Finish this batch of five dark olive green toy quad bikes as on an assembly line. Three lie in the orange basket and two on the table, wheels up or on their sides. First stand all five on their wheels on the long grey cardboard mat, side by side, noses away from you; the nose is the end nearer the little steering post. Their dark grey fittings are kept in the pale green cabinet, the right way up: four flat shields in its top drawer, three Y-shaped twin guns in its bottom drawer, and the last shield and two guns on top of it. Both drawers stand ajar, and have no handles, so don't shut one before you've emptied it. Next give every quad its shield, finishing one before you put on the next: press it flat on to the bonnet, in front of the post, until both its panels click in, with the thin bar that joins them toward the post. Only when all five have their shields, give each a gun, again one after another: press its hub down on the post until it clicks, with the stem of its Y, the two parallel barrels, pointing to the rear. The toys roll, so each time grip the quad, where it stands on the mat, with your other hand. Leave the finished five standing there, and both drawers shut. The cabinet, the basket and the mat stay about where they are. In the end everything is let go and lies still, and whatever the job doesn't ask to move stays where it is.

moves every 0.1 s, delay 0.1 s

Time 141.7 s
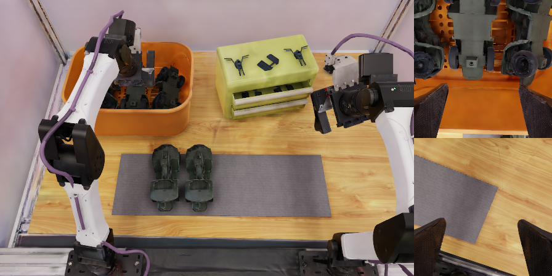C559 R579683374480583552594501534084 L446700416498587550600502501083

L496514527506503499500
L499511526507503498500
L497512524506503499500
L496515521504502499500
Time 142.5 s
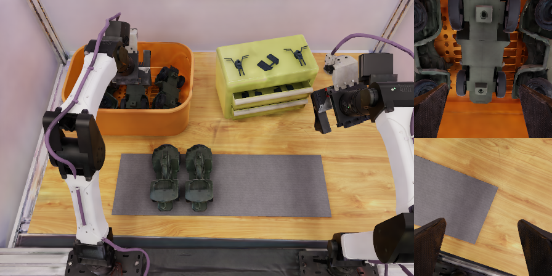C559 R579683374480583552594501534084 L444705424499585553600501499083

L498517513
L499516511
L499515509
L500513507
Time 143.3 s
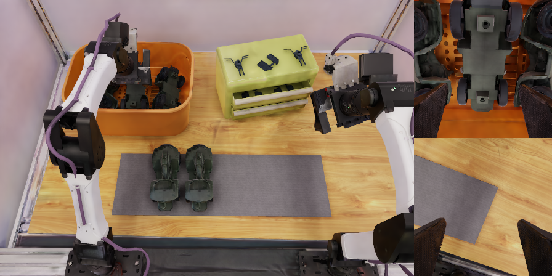C559 R579683374480583552594501534084 L443708426500584554600501498083

L500507504
L500503503
L501499502
hold
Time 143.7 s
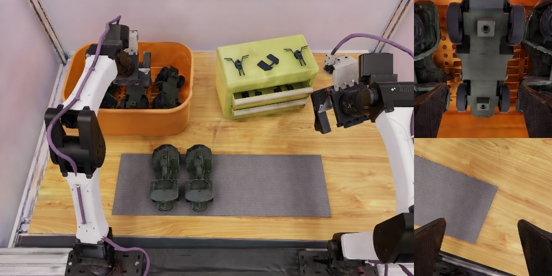C559 R579683374480583552594501534084 L443710427501584555600501498083

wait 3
L501509505500501500500
L501519510500502499500
L501530513
L501539514
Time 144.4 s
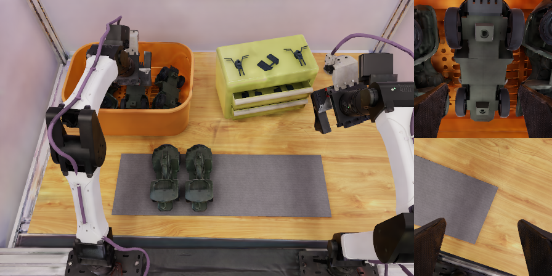C559 R579683374480583552594501534084 L443713429502584555600500496083

L500529509
L501515507
L500501505
L500496504
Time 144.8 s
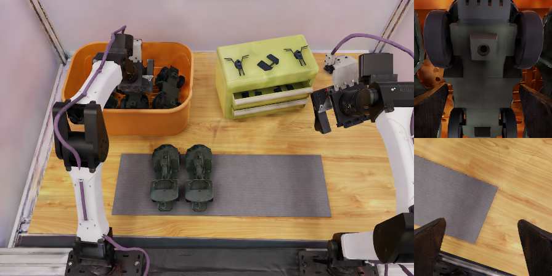C559 R579683374480583552594501534084 L443722430502585553600500496083

L500497502
L500497500
L500498499
L499498499
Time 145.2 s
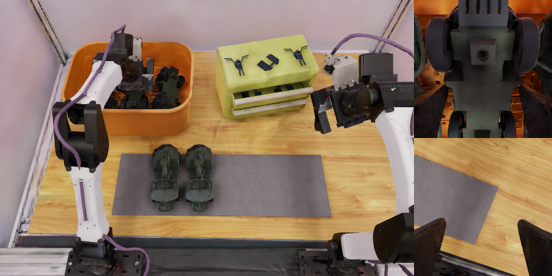C559 R579683374480583552594501534084 L444722431502584554600500496083

L499497499501500500460
L500495500501500500460
L500495500501500500460
L500495500501500500460
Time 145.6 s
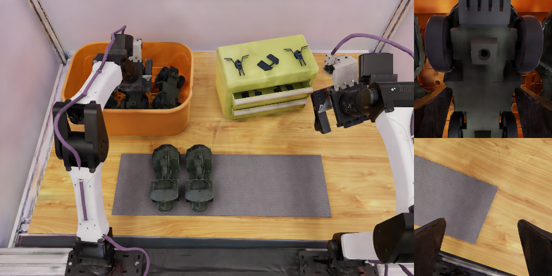C559 R579683374480583552594501534084 L443722431503584554600500496073

L500495500501500500460
L500484500502500500490
L500472500504500500490
L500458501506500499490
L501444501509500498490
L502431504513501495490
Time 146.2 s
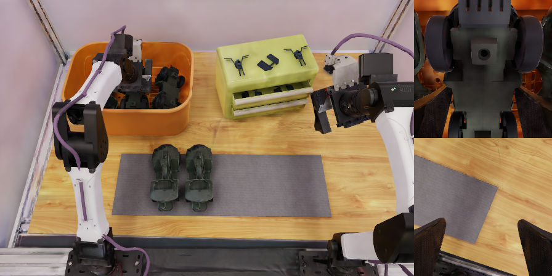C559 R579683374480583552594501534084 L443720430503584554600500496073

L504423506516501492490
L504425507516502491490
R499496499501502505500 L508428505515502489490
R498493499502503510500 L513432503514503487490
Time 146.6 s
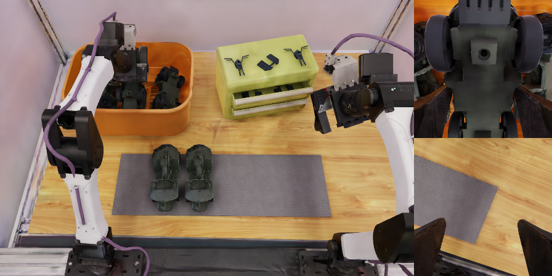C559 R579683374480583552594501534084 L443703432508577564600494494073

R496490499503505515500 L517434500513503485490
R494490499503504513500 L516446500510502488490
R490488499505503515500 L520445498509502486490
R489485500506503516500 L525444496509502485490
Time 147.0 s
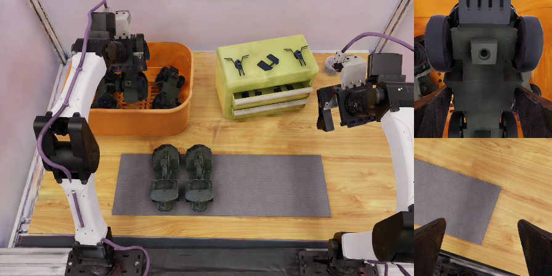C559 R579683374476581553595510528084 L447692432517571569598486490073

R489482500507504519500 L530441493508503482490
R491483501507503515500 L526448494508503485490
R489483502507503516500 L531447492507504484490
R488483501507503517500 L536449489506504483490
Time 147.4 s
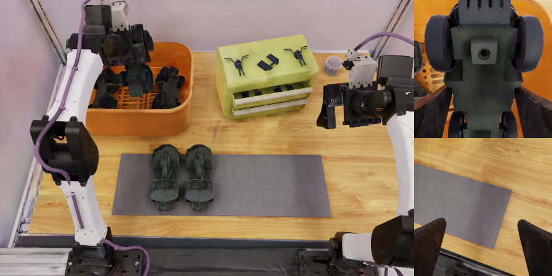C559 R579681373469576556595521523084 L451684431526566571596475488073

R489482502508504519500 L543447487505505481490
R490483502507503515500 L538454489505505484490
R489481502508503516500 L541454486504506483490
R489480502508503517500 L543455484503506482490
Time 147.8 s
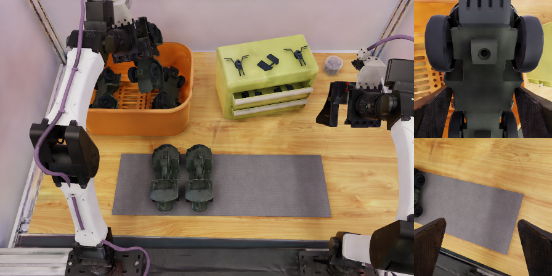C559 R578679373464571560593532518084 L459678429536562570592464485073

R490480502508504519500 L549454482501506480490
R491482502508502515500 L542458485502505484490
R489480502508502515500 L544458483502506483490
R488480502508502516500 L544460482501506483490
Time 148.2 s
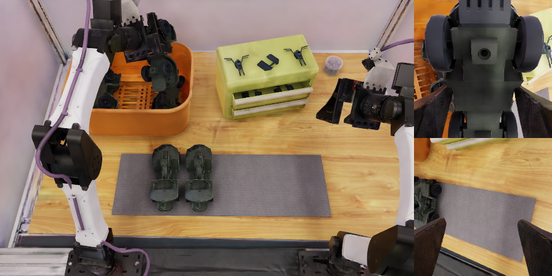C559 R577676374458563565588545514084 L471672425547558567585451481073

R489479502508503519500 L548459480500507481490
R491481502508502515500 L541462484501506484490
R491479502508502516500 L543462483501507483490
R490478502509502516500 L544461483501507482490
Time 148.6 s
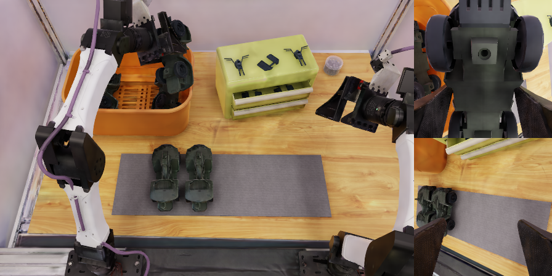C559 R575674374454556569582556510084 L482670421557556561578441481073

R490478501509503518500 L550459482501507480490
R491480501508502514500 L541462484502506483490
R491478501508502515500 L543465482501507482490
R491477502509502516500 L543469481500507482490
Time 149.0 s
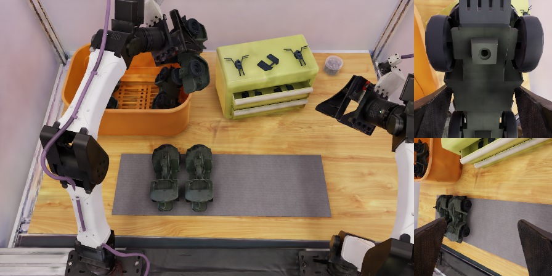C559 R574671374451547573575566508084 L493665417566549557569431479073

R492478501509503518500 L548471479498508480490
R491476500509503519500 L554472477497510479490
R491473501510503519500 L556471476497511478490
R491473501510503519500 L552469477498510479490
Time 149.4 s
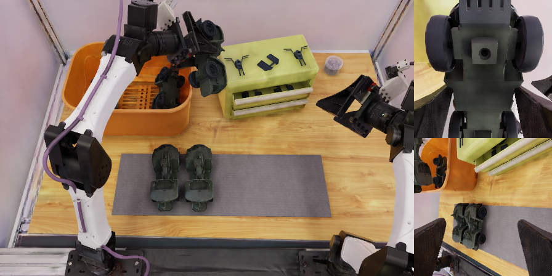C559 R573669374449536578563577505084 L506664412576542549557421479073

R491473501510503519500 L551470477498510478490
R491472500510503520500 L551470477497510478490
R492472500510503519500 L549470478497510478490
R492472500510503519500 L549469477498510477490
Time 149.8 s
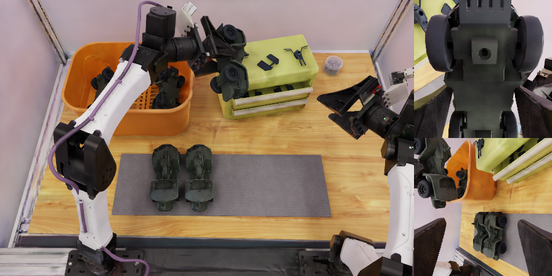C559 R571666374449524583548587505084 L519662406585532541543412480073

R492471499510503519500 L550471478498510477490
R492472499510503518500 L545476480497510479490
R492472499510503518500 L545476481497510478490
R492473499510503518500 L542479484497510479490
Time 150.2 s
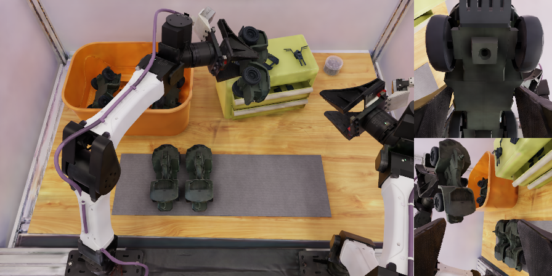C559 R570662374450511586532595506084 L532656400593517534525405480073

R492474499510503516500 L540488487496509481490
R494477499509503512500 L532495492496507485490
R493478500509503509500 L527497493496506487490
R491480500508502507500 L523495494497505488490
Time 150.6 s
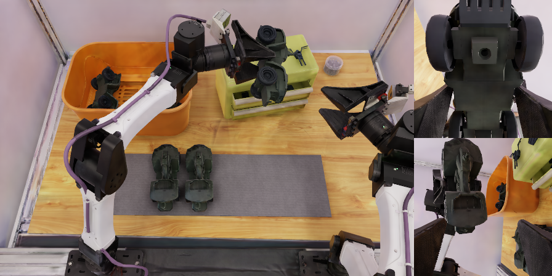C559 R568659374452501587519598509084 L541654397596505527510402482073

R490484500507502507500 L522493494498505488490
R492486500506502506500 L521496493499505490490
R494488500506502505500 L520499493498505491490
R495487500506502504500 L518501495498504492490
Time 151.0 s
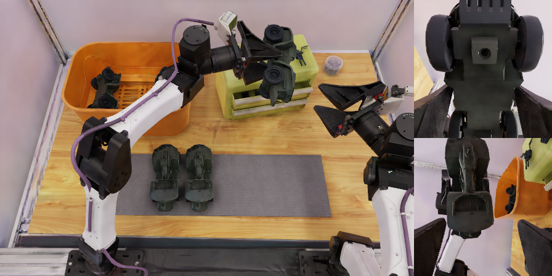C559 R565657375452497588512599510084 L545652395597497524501402482073

R495488499506502503500 L517501496498504493490
R494488499506502503500 L517502496498504493490
R495489498506502502500 L516502496498503494490
R496490498506502502500 L513502497498503495490
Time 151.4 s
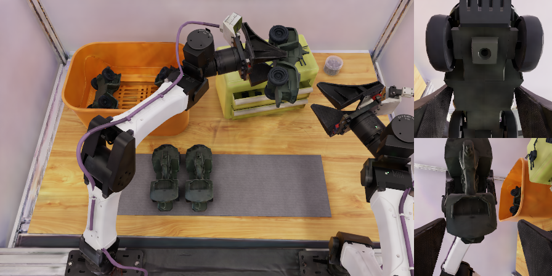C559 R564656375453494588509599511084 L547652394597492522496402483073

R498490499505501501500 L510502498498502496490
R499490498505501500500 L508503499498502497490
R499490498505501500500 L508504500
R499491498505500500500 L508506500
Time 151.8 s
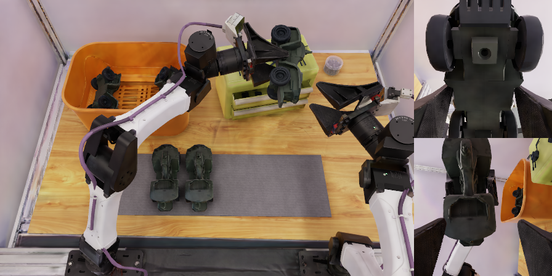C559 R564656375454493589509599512084 L548651394597490521493402483073

R499491498505500500500 L508506500
R499494498503500500500 L506503499
R499498499 L503497499
L500493499
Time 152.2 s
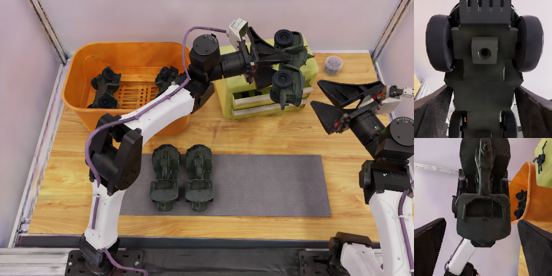C559 R564654375455490588509598516084 L550654394598491520493401486073

L498492500
R500502501 L499493500
R500502501 L498494500
L499494500
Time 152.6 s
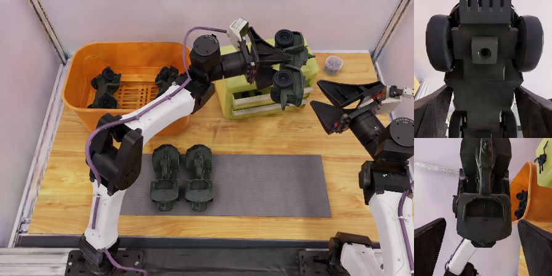C559 R563654375455489588509598516084 L550654394597490520493401486073

L499494500
L499494500
L499495500
L499497500
hold
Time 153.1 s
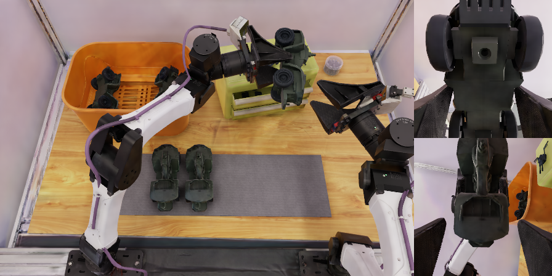C559 R563654375455489588509598516084 L550653394597489520492401485073

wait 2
R497500504
R494499508500500500500
R493497510
R493495507
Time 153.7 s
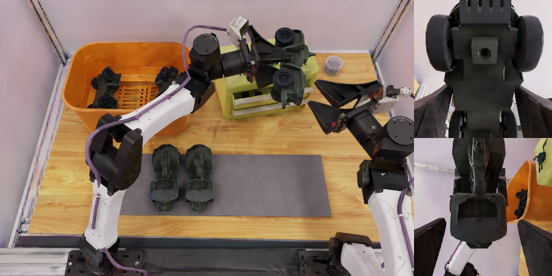C559 R561656376453492588508599513084 L550652394597489520492401485073

R494490504504500499500
R493487501505500499500
R492487501505499499500
R493487501505499499500
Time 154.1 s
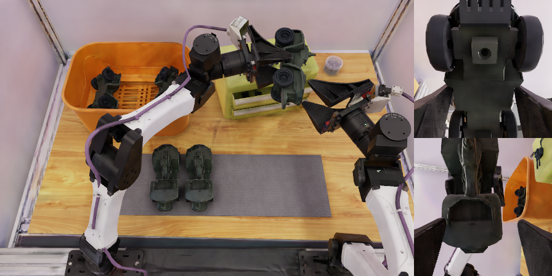C559 R559657377453493588507599511084 L550653394597489520492401485073

R496486501505499499500
R498486500505499498500
R498485499505499498500
R498485499505499498500 L500498499
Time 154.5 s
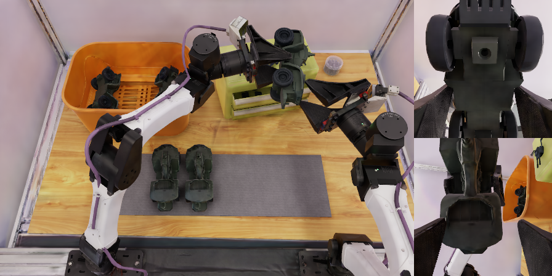C559 R558657378453493588507599511084 L550653394597490520493401486073

R498485499505499498500 L500498499
R498485499505499498500 L500498498
R499487498505499498500
R499491498504500499500
R500496498
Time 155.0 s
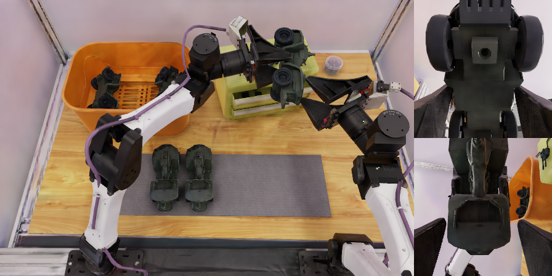C559 R558654378452491587508599514084 L550653394597490520493401486073

R500497498
R500497499
R500498499
hold
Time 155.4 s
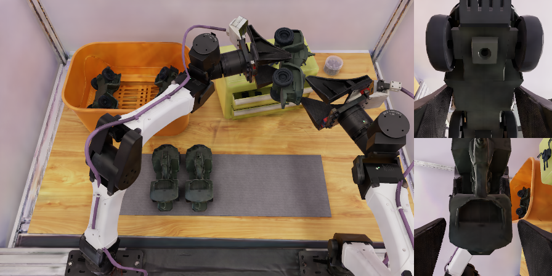C559 R558654378452490587508599515084 L550653394597490520493401485073

hold
hold
hold
hold
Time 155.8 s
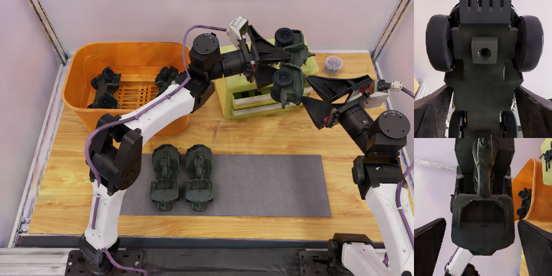C559 R558653377452489587508598516084 L550653394597490520493401486073

R500502500
R500503500
R498502502
R496501505500502501500
R494501506
R494501507500503502500
R495502507 L500502500
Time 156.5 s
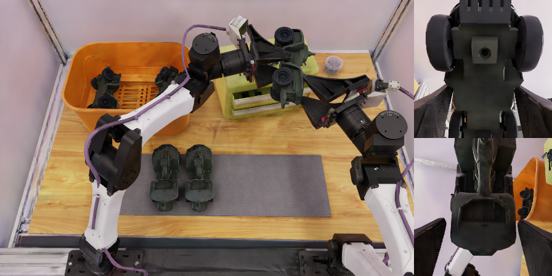C559 R555652377452488587507598518084 L550652394597489520492402485073

R496504507498502501500 L501504501
R496506506 L501504501
R495506505498500501500 L501504501
R496506505 L501504501
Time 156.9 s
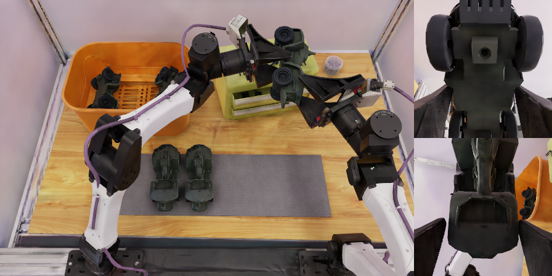C559 R553652378452488587507598518084 L550651393597489520492402484073

R498506505 L501504501
R500506505 L501504501
R501505505 L501504501
R502506505 L501504501
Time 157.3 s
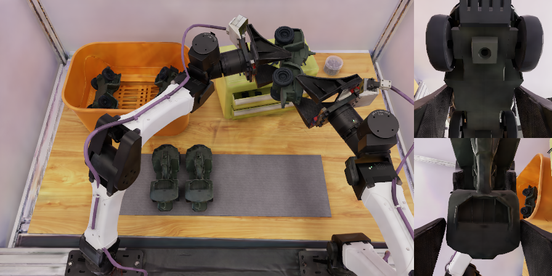C559 R552652378451487586506598518084 L550651393597489520492402484073

R502506505 L500504501
R502506504 L500504501
R501504503 L500504501
R501503501 L500504501
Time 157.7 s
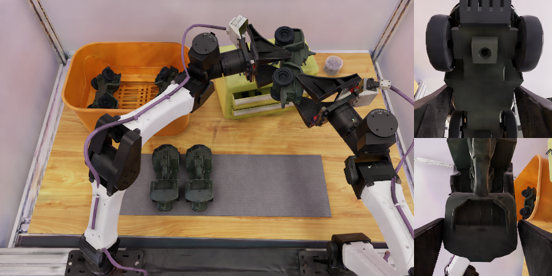C559 R552653379452488587507598517084 L550651393597489520492402484073

R500503501499500500478 L500503501
R500503500499500500478 L500503501
R500502500499500500483 L500502501
R500502500499500500485 L500502501
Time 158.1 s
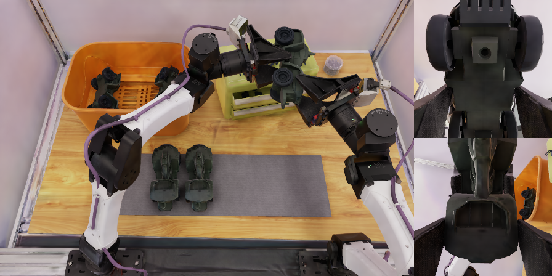C559 R552653379452488587506598517079 L550652393597489520492401485073

R500502500499500500485
R500502500499500500485
R500502500
R500502500
R500502500
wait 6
L500501501500499500514
L500501501500499500513
L500501501500500500512
R500497500 L500500500
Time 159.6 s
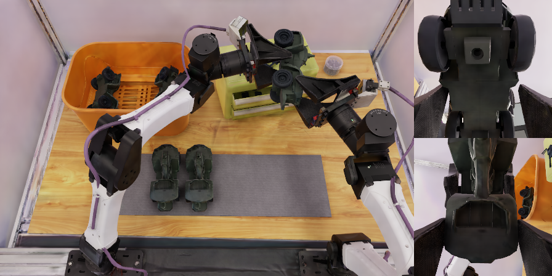C559 R552655379452490587507599515079 L550652393597489520492401485083

R500496499
R500496499
R500496499
R500496500
R500496499
R500496499 L486500503
R500496499 L471501505
R500496499 L468502504
R500496499 L459499506500499501500
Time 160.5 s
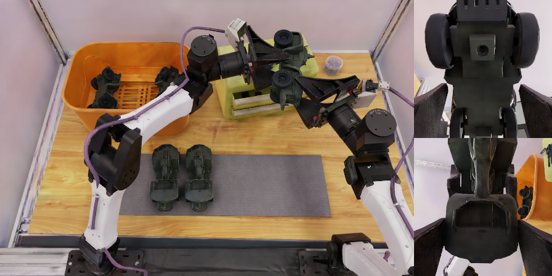C559 R552655379452491587507599514079 L546656394598491519493401486084

R500495499 L455493504501499501500
R500494499 L461492500
R500494499 L461497501502500504500
R500494499 L463505503502500508500
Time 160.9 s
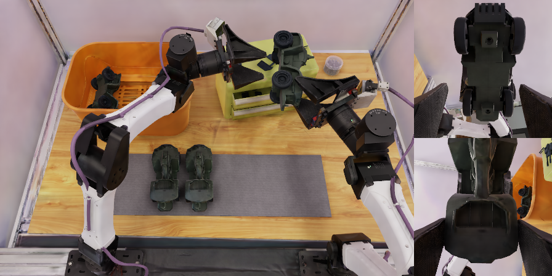C559 R552655379452491587507599514079 L534656398597492523495401485084

R500495499 L465512504500500511500
R502502496501500495490 L463519507499499515500
R503509492500501490490 L463525508498498517500
R504516489498501486490 L463528508497498519500
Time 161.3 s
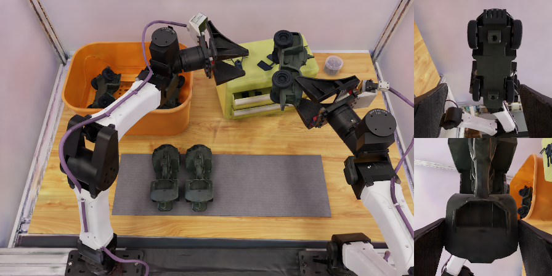C559 R552655378452491587509598515079 L523660402597501525506402483084

R504523487496501483490 L462527509498498519500
R505530488494501481490 L461522509499498520500
R506534489492501480490 L460520508500499519500
R506536489492501480490 L460523508499499520500
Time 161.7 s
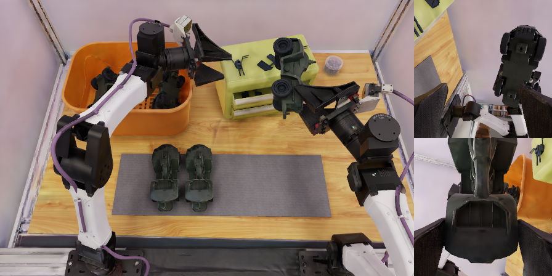C559 R553659374452497588523596515079 L512667408594518530524404484084

R506535488492501480490 L460529508497499520500
R507533488492501479490 L460535509495498521500
R506526491493501484490 L472535507494499516500
R507525492493502484490 L472542509492498517500
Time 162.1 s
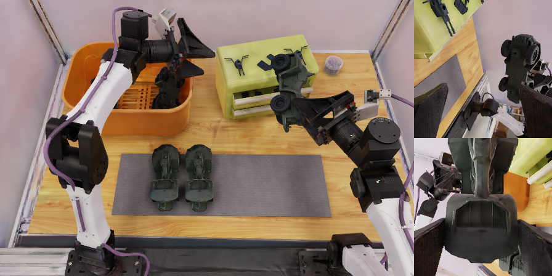C559 R555666371453509588539592511079 L500669412589531534539410481084

R507523491494502484490 L470544510492497517500
R508523489495502482490 L464543514493497519500
R507523487495501481490 L458542516494496520500
R506524486495501480490 L457543515494496521500
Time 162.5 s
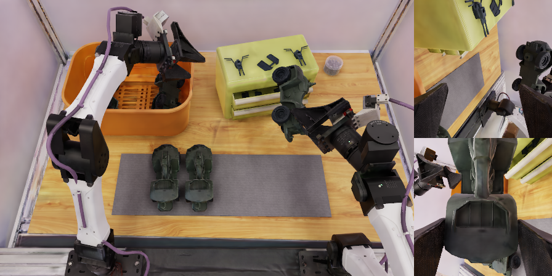C559 R557673368457519588551586507079 L491678417582544536552416484084

R506525486494501479490 L459544512493496521500
R507526485494502479490 L460545511493496522500
R508526485494502479490 L460545511493496522500
R510525486494502479490 L461544511493496521500
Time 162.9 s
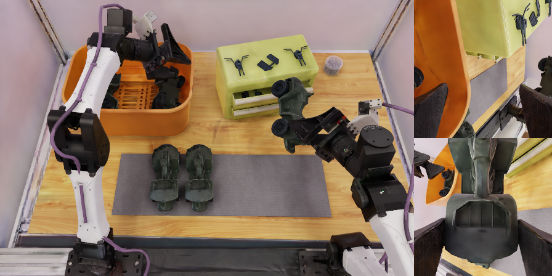C559 R557679364462528588565576504079 L480687423571558540567427487084

R511526486493503479490 L461545511492496521500
R511528486493503478490 L461545511492496522500
R511526486493503479490 L463543510492496521500
R512527485494503478490 L468548507492496520500
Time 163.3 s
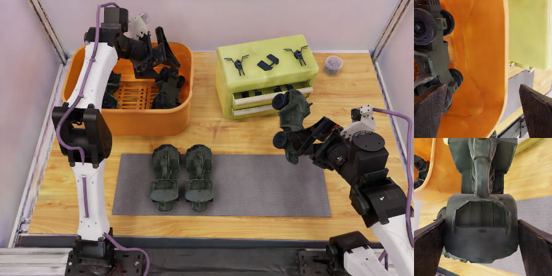C559 R558685360468538587578563501079 L471696429557570542580441491084

R515530484493504476490 L472552506492496519500
R514528486494504479490 L478546503493497516500
R516534485492504477490 L485535500493498511500
R519539484492506474490 L490524497494499507500
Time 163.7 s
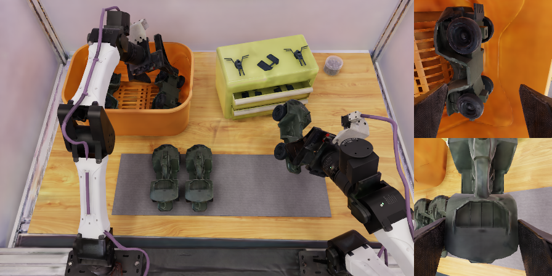C559 R559689357475543587587549500079 L464706432545579542588453495084

R520546480490506470490 L494516495495499504500
R521550478489506468490 L496512494495500503500
R525551479490508468490 L497512494495500502500
R528548482491509469490 L497512494495500502500
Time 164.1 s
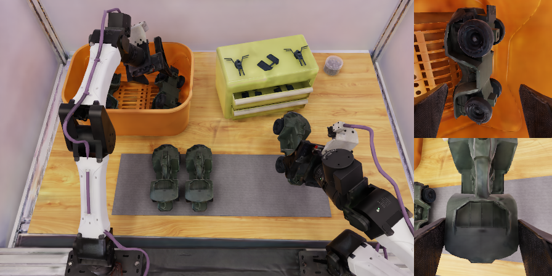C559 R559698351484550585596530500079 L463707432543580542589455495084

R527541486492509474490 L498511494495500501500
R526536489494509479490 L499510494495500501500
R524530492496508484490 L499508496496500500500
R521529492496507487490 L499503497
